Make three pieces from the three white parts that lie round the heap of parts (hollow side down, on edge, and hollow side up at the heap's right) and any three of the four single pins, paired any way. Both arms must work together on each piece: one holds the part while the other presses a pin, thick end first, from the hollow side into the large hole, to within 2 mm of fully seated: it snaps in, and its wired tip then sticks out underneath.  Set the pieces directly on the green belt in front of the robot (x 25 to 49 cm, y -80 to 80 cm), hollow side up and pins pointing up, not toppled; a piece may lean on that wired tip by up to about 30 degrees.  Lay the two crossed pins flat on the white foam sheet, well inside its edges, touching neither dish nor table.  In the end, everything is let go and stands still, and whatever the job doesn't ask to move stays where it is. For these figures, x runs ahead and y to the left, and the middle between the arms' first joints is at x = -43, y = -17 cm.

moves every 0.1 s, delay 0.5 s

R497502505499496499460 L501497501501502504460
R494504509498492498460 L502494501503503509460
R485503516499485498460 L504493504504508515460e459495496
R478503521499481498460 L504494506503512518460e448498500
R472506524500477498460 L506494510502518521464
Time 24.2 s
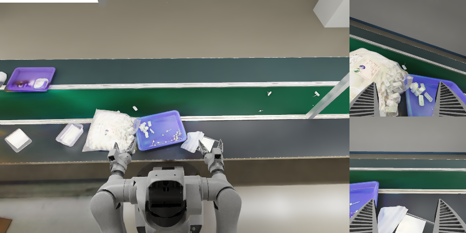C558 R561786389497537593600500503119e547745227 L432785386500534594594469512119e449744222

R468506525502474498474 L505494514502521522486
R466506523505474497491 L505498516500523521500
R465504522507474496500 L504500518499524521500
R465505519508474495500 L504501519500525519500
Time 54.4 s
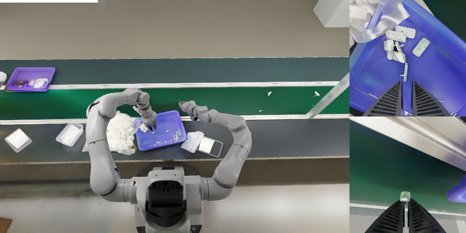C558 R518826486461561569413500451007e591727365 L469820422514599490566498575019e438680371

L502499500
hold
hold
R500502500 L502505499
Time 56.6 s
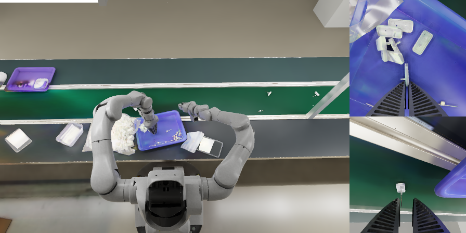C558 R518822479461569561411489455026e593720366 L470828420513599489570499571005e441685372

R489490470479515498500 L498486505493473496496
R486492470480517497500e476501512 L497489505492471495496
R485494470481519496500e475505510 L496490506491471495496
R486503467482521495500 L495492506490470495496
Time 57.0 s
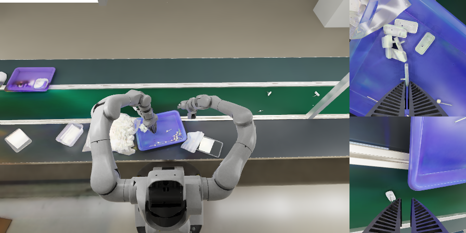C558 R515816466465585540407472478019e590712369 L470823420517598488559500581005e439683372

R485504469485522494500 L496493506490470495496
R482505470487523494500 L496494505490470495496
R480507469488524494500 L496494505490470495496
R480511469490525495500 L496494506490470495496
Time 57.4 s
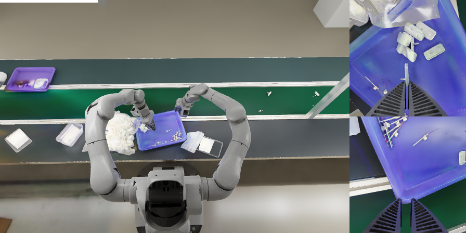C558 R511812453477595520404474511019e581710374 L470818422528595486523507597004e433682371

R480514470492526495500 L496495506490470494496
R482517473494524495500 L496495506490470494496
R482518475496521496500 L495496505489470494496
R486519479497516497500e482502503 L496495505489470494496
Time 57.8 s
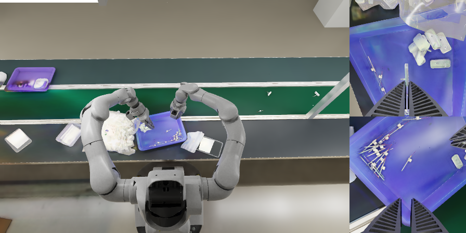C558 R505814441490599507413488547019e572711376 L469816424541590489482520596004e426683370

R488520484498512498500e483502502 L495495505489470494496
R492514494500507498500 L495495505489471494496
R496512497500504499500 L496494506490471495496
R498509497 L496494506490471495496
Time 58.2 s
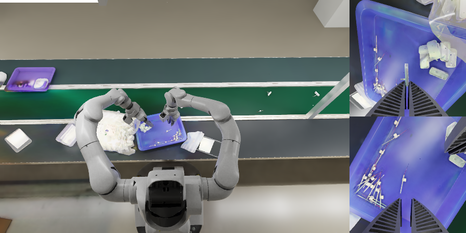C558 R499820431498600501433497574019e565713377 L468813427552585497446536576004e419684368

R499504497 L496492506489471494496
R499501498 L496492507489471494496
Re499493501 L496492508490471494496
R499501498e498491501 L496493508490470494496e471501481
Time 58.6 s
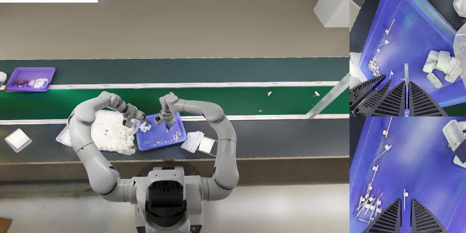C558 R496827427500600500442500582019e560714378 L466812430558581508424550541004e410684365

R497496503 L496492509490471494496e472502480
R500498501 L496491509490471494496
L495491510490471495496
L495491510490470495496
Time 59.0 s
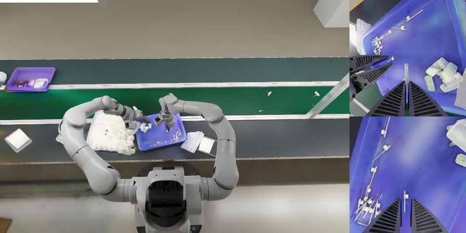C558 R497829426500600499443501582019e559715377 L465810432558579521420560499004e401684359

L496491511491470495496
L496492509491473495496
L496492509492475495496e491501491
Re498493501 L497492508493480496496e493502494
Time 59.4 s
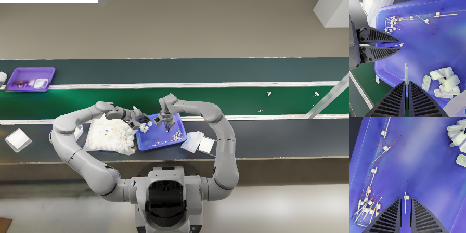C558 R496828427500600500443500582019e559714378 L464807435553578532434562458004e393683352

Re498492501 L497497503493483497496
R498498503 L498498503495487498496
L499498502497491498496
L500498502499495499496
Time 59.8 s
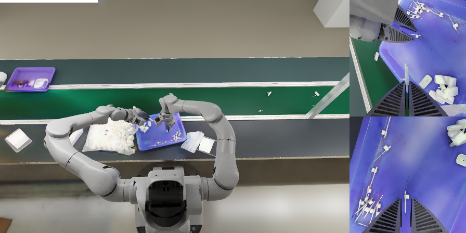C558 R496828427500600500443500582019e559713378 L463803440545579542461559429004e389682348

hold
hold
L501498501
L501498501
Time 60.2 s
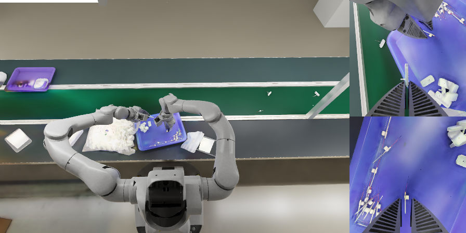C558 R496828427500600500443500582019e558712378 L462802441540581544478555419004e388682347

hold
hold
hold
hold
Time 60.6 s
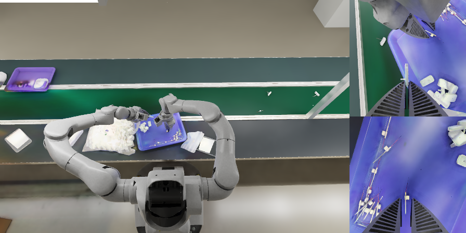C558 R496828427500600500443500582019e558712378 L462802441539581544479554419004e388682347

R501502500
R501504501
R501504501
R501505499
R501506498
R501506498
R500505498
R500504499
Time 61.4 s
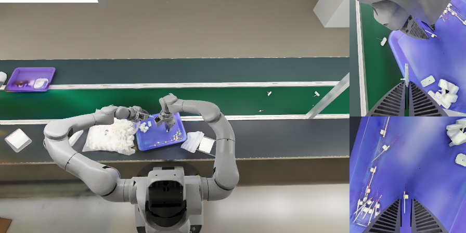C558 R496828427500600500443500582019e558712378 L462802441539581544479555419004e388682346

R501503499
R501503499
R501503499
R501503499
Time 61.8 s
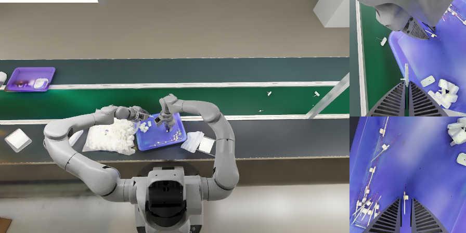C558 R496829427500600500443500582019e558712378 L462802441539581544479555419004e388682346

R501502499
Re500496500
hold
hold
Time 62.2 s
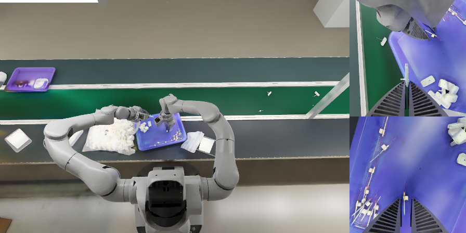C558 R496830427500600500443500582019e558713378 L462802441539581544479555419004e388682346

hold
hold
hold
hold
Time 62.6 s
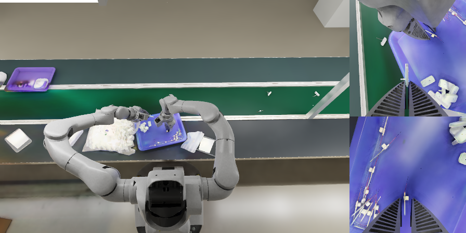C558 R496830427500600500443500582019e558712378 L462802441539581544479555419004e388682346

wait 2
R500501499500500500481
R500501499500500500481
R500500501500500500493
R500499500500500500493
R500500499500500500493
hold
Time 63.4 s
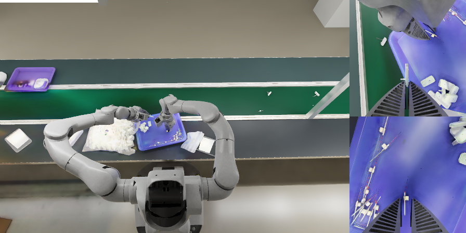C558 R496830427500600499443501582007e557712378 L462802441539581544479555419004e388682346

hold
R500493501501499501493
R499487502502498501493
R495480507507493503493
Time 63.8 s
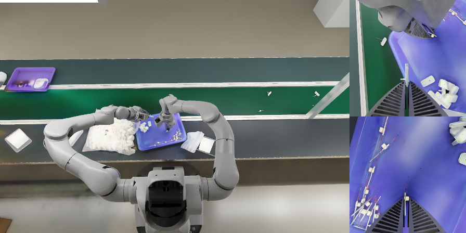C558 R496830427500600500443500582007e557712378 L462802441539581544479555419004e388682346

R491477511511489504493
R490474515514486505493
R488472519516484506493
R488470520517483505493
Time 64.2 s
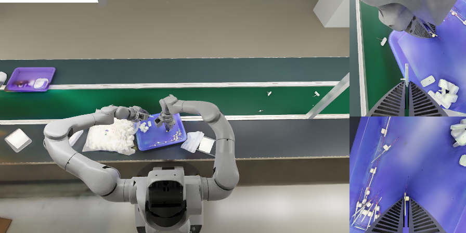C558 R496829426499600500441499581007e560710378 L462802441539581544479555419004e388682346

R488469521517483504493
R487468522517483503493
R488468522517483503493
R488467522518483503493e518487492
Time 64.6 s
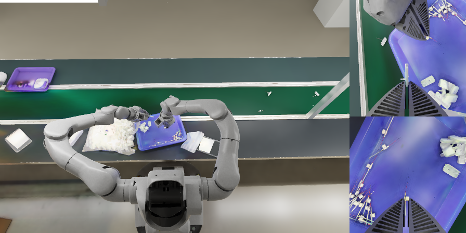C558 R491820432490598518428480566007e566701377 L462802441539581544479555419004e388682346

R488467521517483503493e518490492
R487469518516484503493
R486469516517484503493
R485473511516485503493
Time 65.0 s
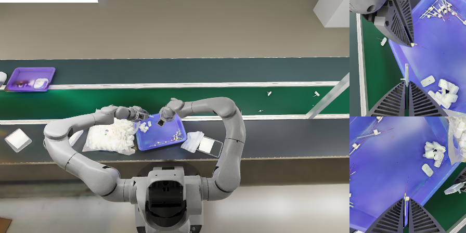C558 R485809441477590537416463539007e574694375 L462802441539581544479555419004e388682346

R485478508514487504493
R486486504511491504493
R487493501508493504493
R490499499505496503493
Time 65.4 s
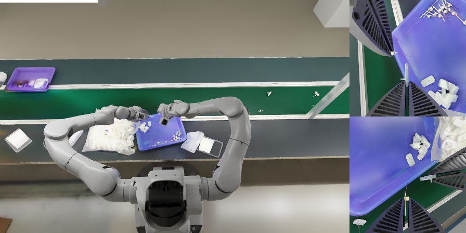C558 R479797449462578550412453507007e580690373 L462802441539581544479555419004e388682346

R493505497
R496504498
R498502499e502506500
R499499500e503504499
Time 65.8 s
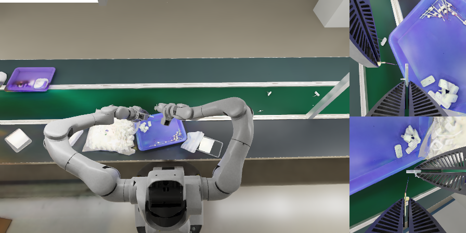C558 R472791451450566555416449485007e583689371 L462802441539581544479555419004e388682346

hold
hold
hold
hold
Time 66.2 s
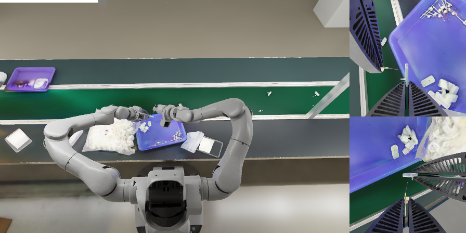C558 R471792450448565556416448483007e583691372 L462802441539581544479555419004e388682346

hold
hold
hold
R499502499
R499503497
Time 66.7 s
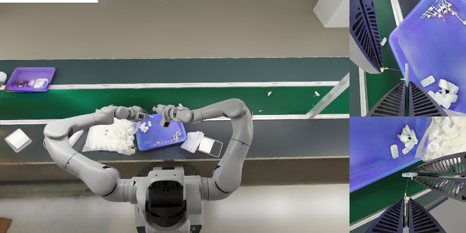C558 R471792450448565556416448484007e583692372 L462802441539581544479555419004e388682346

R499503497
R498503497
R498503497
R498503496
R498502497
R498502497
